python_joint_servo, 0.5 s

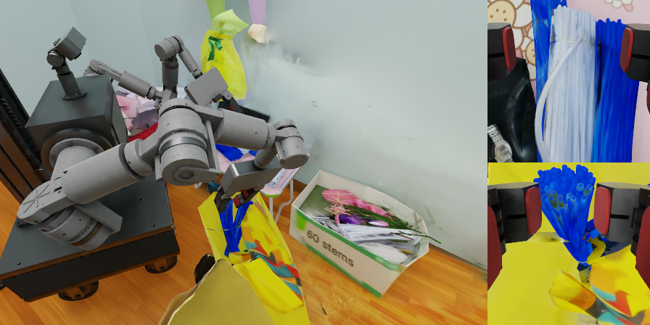R joints 23 78 100 50 5 80 -104, 401 -222 393, -24 35 -91, 97 15 -20, 56. L joints -143 -97 120 -113 -31 123 13, 553 157 480, 42 -38 -82, -89 -35 -29, 106. Camera 226 -847 1138, 27 72 -64, 94 -35 0
right.servo_j([0.407, 1.365, 1.745, 0.864, 0.094, 1.404, -1.809])
right.gripper.move(0.056)
left.servo_j([-2.503, -1.697, 2.097, -1.971, -0.548, 2.143, 0.224])
left.gripper.move(0.106)

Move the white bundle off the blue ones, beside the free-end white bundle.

right.servo_j([0.407, 1.365, 1.745, 0.862, 0.094, 1.403, -1.812])
right.gripper.move(0.106)
